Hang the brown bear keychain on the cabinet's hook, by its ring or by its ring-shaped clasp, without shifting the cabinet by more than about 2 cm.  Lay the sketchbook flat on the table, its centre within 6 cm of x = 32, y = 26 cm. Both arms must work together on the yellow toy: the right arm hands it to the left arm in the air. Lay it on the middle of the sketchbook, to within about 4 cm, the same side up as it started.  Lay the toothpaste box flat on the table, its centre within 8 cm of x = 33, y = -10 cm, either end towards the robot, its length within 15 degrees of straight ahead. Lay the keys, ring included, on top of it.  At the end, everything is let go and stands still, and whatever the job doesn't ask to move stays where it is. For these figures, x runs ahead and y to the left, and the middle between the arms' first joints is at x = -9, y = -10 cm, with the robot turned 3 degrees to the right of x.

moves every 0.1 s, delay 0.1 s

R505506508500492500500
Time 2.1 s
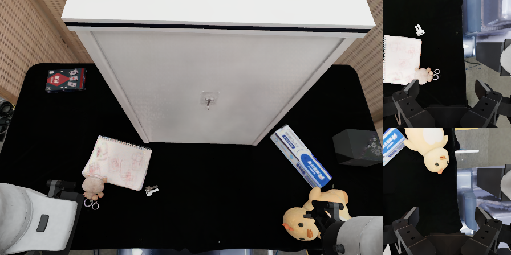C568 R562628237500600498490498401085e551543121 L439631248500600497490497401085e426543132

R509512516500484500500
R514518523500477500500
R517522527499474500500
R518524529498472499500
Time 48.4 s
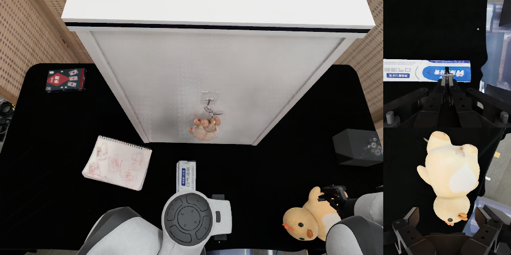C568 R595663249500600500530500405085e558535158 L501670250500600501499501400002e450537170

L497513494
L496513494
L496513494
L497512494
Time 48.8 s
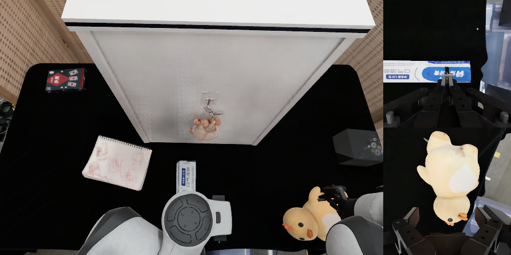C568 R595663249500600500530500405085e558535158 L501671249500600501498501400002e449537171

L499508495
L500504498
hold
L500499502
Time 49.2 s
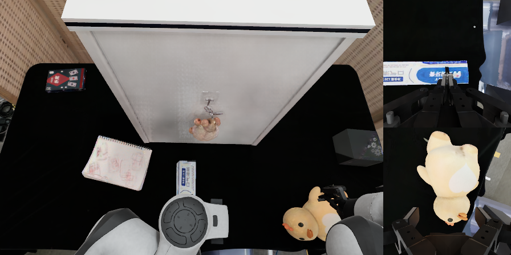C568 R595663249500600500530500405085e558535158 L501674248501600500496500400002e448537174

L499498502
L499498502
L499498502
L499498502
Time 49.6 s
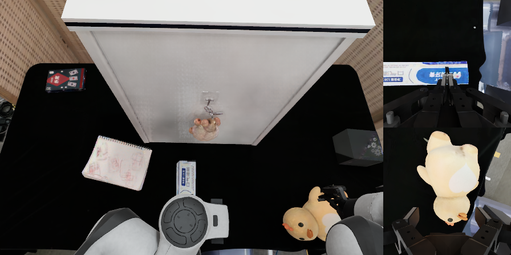C568 R595663249500600500530500405085e558535158 L501674248501600500497500400002e448537174

L499498502
L499498501
L500498501
L500498501
L500498501
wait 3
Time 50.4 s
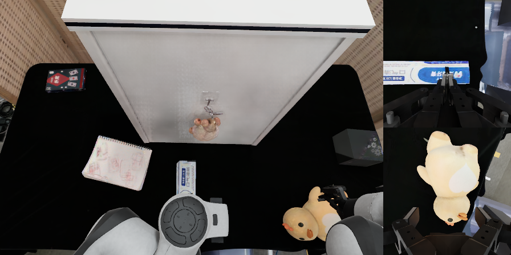C568 R595663249500600500530500405085e558535158 L500673249501600501498501400002e448537174

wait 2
L500500498
L499505508
L499510518499499500498
L500515527
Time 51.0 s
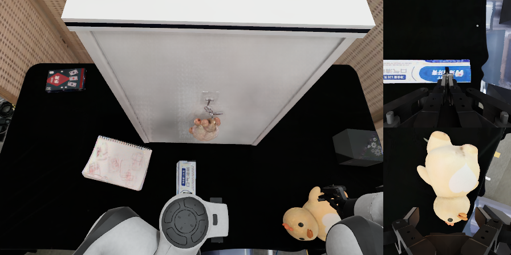C568 R595663249500600500530500405085e558535158 L499673250498600502497502400002e447537175

L507518530497497496498
L514516521495497492498
L516519516493498491498
L516519511494499493498
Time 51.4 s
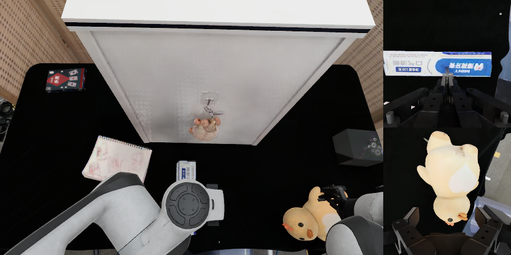C568 R595663249500600500530500405085e558535158 L496676259495600504498504400002e438539190

L515518509496500495498
L511517502496500497498
L509518499496500497498
L506519496496500498498
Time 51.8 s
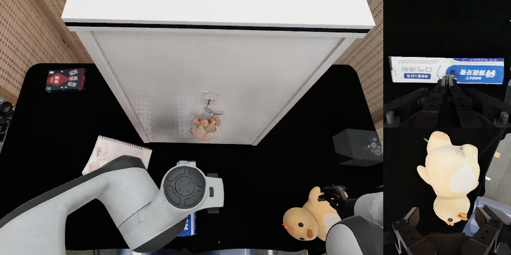C568 R595663249500600500530500405085e558535158 L499678265499600504499504400002e433542201

L506521494495500498498
L506522493495500498498
L507523492495500498498
L508522494495500498498
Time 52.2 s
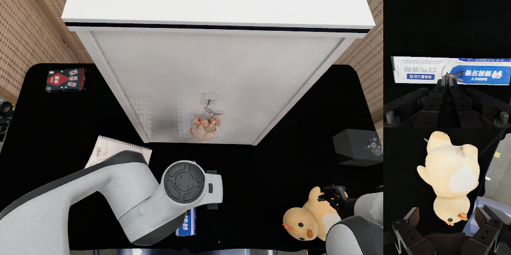C568 R595663249500600500530500405085e558535158 L498681266498600503499503400002e432543204

L509516497496500497498
L509511498497500497498
L509507499498500497498
L509506498
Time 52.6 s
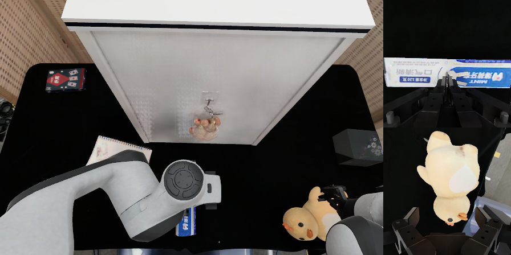C568 R595663249500600500530500405085e558535158 L498684265498600501500501400002e432545207

L509505498
L508506498
L508505498
L506505498
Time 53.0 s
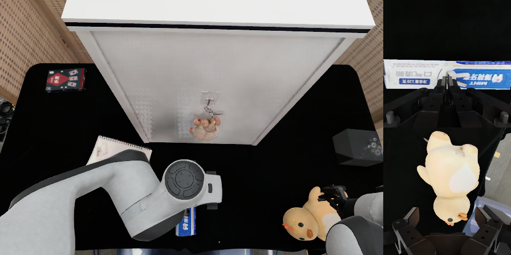C568 R595663249500600500530500405085e558535158 L499684265499600500499500400002e431545208

L504503499
L502501500
hold
hold
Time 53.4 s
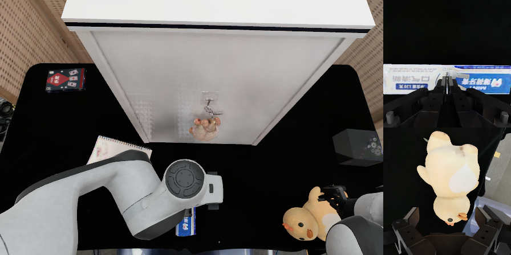C568 R595663249500600500530500405085e558535158 L500685265501600499499499400002e431546210

hold
hold
hold
hold
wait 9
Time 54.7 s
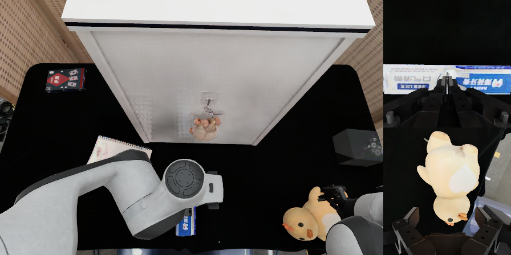C568 R595663249500600500530500405085e558535158 L500685265501600500499500400002e431546210

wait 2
L499501498
L499501498
L499501498500500501528
L499501498500500501528
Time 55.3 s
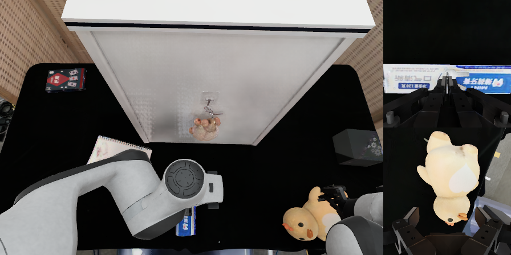C568 R595663249500600500530500405085e558535158 L500685265501600500499500400004e431546210

L499501499500500501524
L500500499500500500515
L500500500500500500506
hold
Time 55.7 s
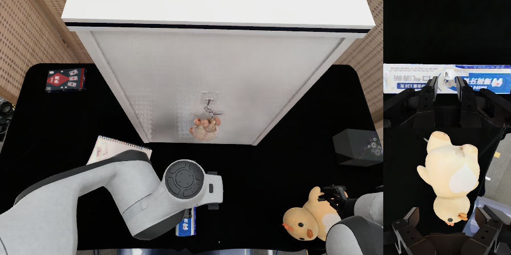C568 R595663249500600500530500405085e558535158 L500685265501600500499500400030e431546209

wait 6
L499476500
L498452500
L484443502500506501500
L467446505501513502500
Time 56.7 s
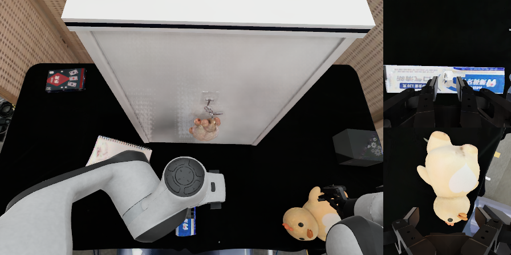C568 R595663249500600500530500405085e558535158 L502679265503600498500498400030e432544205

L463466504502512504500
L453485503502515505500e548488434
L448496502502518505500
L453499502501519503500
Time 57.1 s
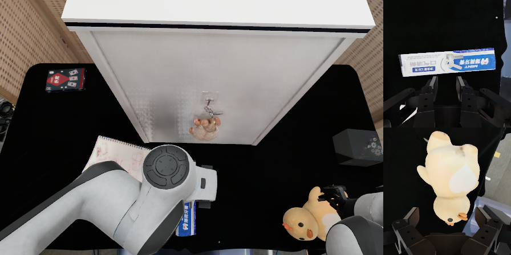C568 R595663249500600500530500405085e558535158 L494668266502600499488499401030e440538186

L451498505501520501500
L452497505501521500500
L459497504500520499500
L459498503500521499500
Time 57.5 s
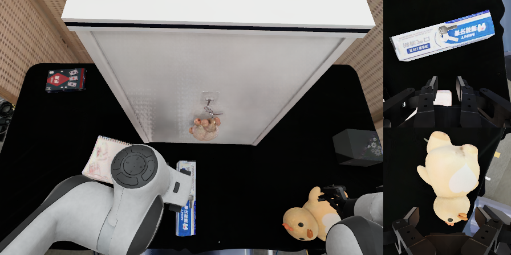C568 R595663249500600500530500405085e558535158 L479668268499600500470500405030e446537177

L459498502500522498500
L463498502499521498500
L461498503499521498500
L460499504499522498500
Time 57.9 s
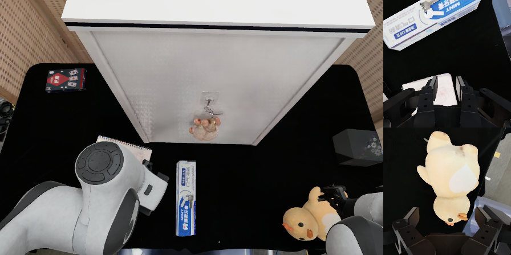C568 R595663249500600500530500405085e558535158 L465668269498600500452499412030e446537175

L466499503499520497500
L464500505499522498500
L462501508499525498500
L471502507500521498500
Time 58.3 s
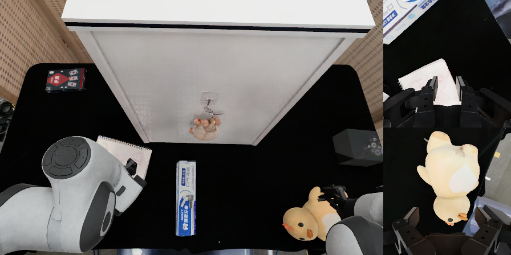C568 R595663249500600500530500405085e558535158 L452667271498600500434499425030e444536175

L470504512500522498500
L469506517499525498500
L468509526499528498540
L469511534499530497540
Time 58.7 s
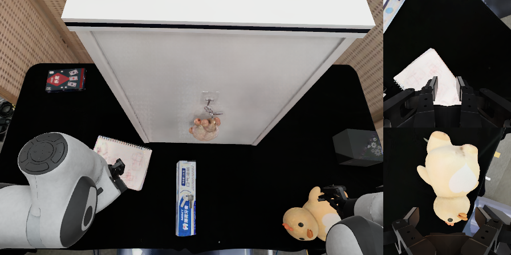C568 R595663249500600500530500405085e558535158 L442667274496600500419497441034e441536178

L476514545499530495540
L483516552498530494540
L492515543498522493533
L499517546498521493524
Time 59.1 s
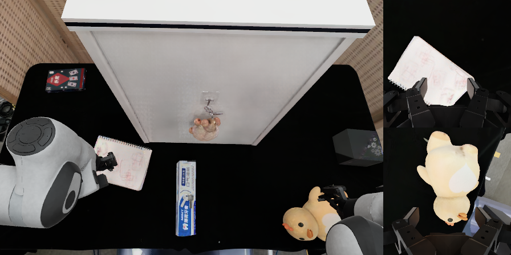C568 R595663249500600500530500405085e558535158 L435668282494600501407495463066e433537186

L502518548498522493515
L503515544498520495506e463519546
L505517548498520494500e465524548
L506518550497521495500
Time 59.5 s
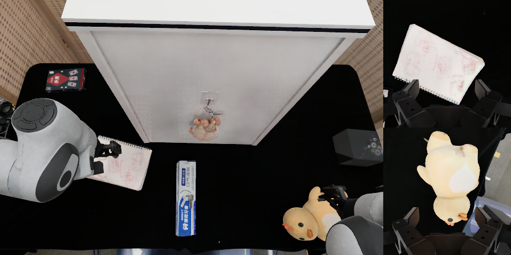C568 R595663249500600500530500405085e558535158 L434671293496600502402497481085e423540196

L507518547497520496500
L507520550497521497500
L507522552497522497500
L505522549497520497500
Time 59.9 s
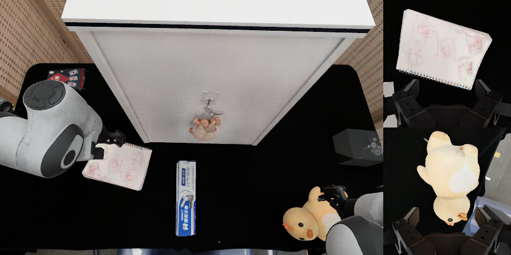C568 R595663249500600500530500405085e558535158 L436673306497600503400497503085e417546208

L505530546496519497500
L503538543496518497500
L503540536496515498500
L502543527497510497500
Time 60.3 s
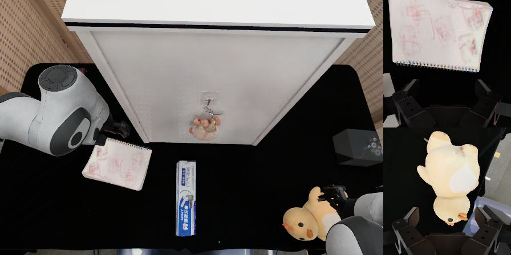C568 R595663249500600500530500405085e558535158 L438679317498600502402498519085e413554217

L501542518497506498500
L499538513498504498500
L498533511499503498500
L499528511499502498500
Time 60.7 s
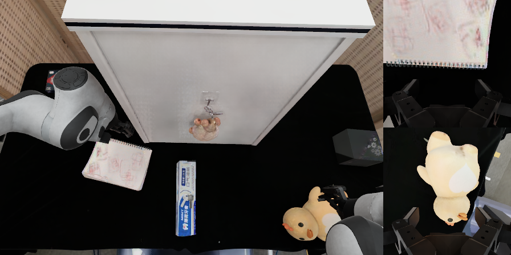C568 R595663249500600500530500405085e558535158 L438688319499600500403499523085e411560224

L499524510
L499522510
L499521510
L499521509
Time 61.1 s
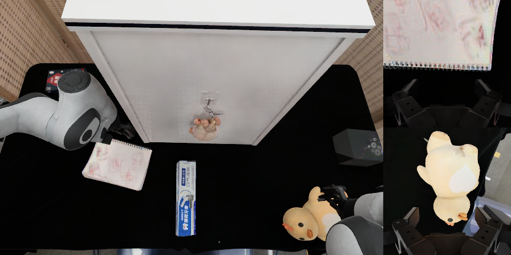C568 R595663249500600500530500405085e558535158 L438692319499600499403499523085e410563226

L499521509
L500520509
L500517508
L500514508
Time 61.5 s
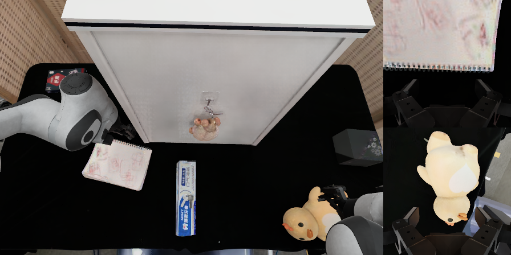C568 R595663249500600500530500405085e558535158 L438694320499600499403499524085e410564227

L499512508
L499511508
L499511508
L499511507
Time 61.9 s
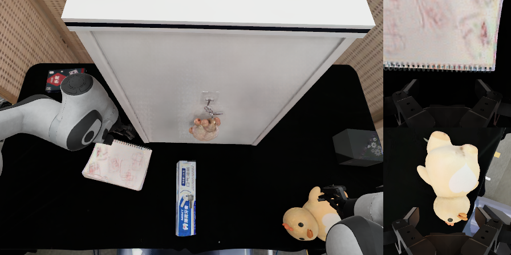C568 R595663249500600500530500405085e558535158 L438695320499600499403499524085e410565228

L500509505
L500505503
L500501502
L500498501
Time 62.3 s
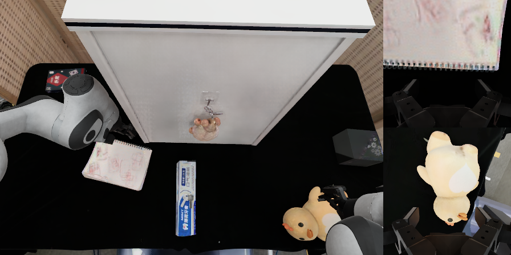C568 R595663249500600500530500405085e558535158 L438698322501600499403501523085e409567230

L500497500
L500497499
L499498498
L499498497
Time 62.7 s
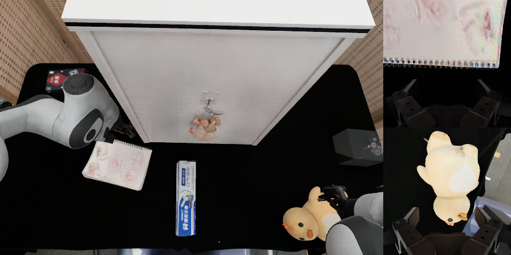C568 R595663249500600500530500405085e558535158 L438698322501600500403501524085e409567230

L499498497
L499498497
L499498497
L499498497
L499498497
L499498497
L499498497
L499499497
L499499496
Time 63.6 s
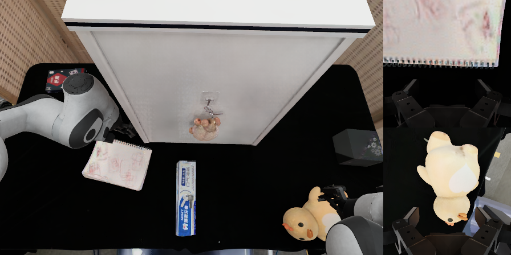C568 R595663249500600500530500405085e558535158 L438697322500600500403500524085e409567230

L499500497
L499500497
hold
hold
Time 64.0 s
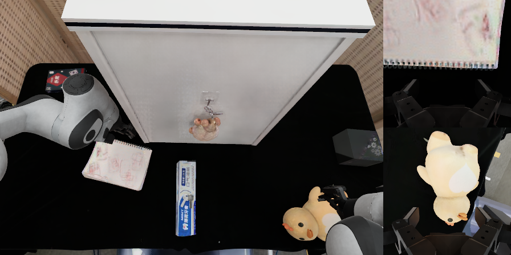C568 R595663249500600500530500405085e558535158 L438697322500600500403500525085e410567230

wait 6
L502506500
L502512500
L502514501
L501514502
